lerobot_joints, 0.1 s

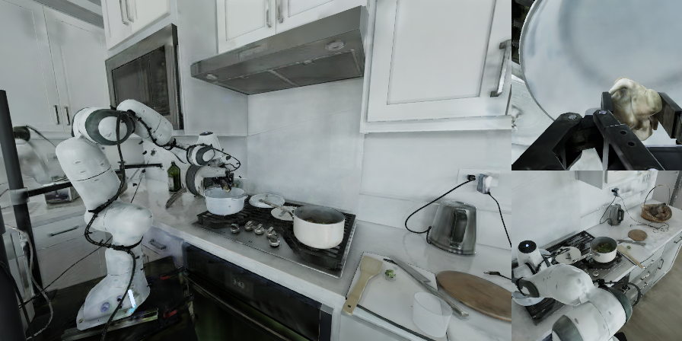R joints 40 -21 -20 -140 -5 146 -21, 508 187 179, 38 21 -90, -66 75 -10, 40. Camera 61 -819 459, 54 83 -16, 84 -55 -1
{"j1.pos": 39.7, "j2.pos": -20.6, "j3.pos": -19.9, "j4.pos": -139.8, "j5.pos": -5.1, "j6.pos": 146.1, "j7.pos": -20.8, "grip.pos": 46}

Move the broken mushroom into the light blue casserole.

{"j1.pos": 42.9, "j2.pos": -11.5, "j3.pos": -23.1, "j4.pos": -139.2, "j5.pos": 0.7, "j6.pos": 154.3, "j7.pos": -26.7, "grip.pos": 46}
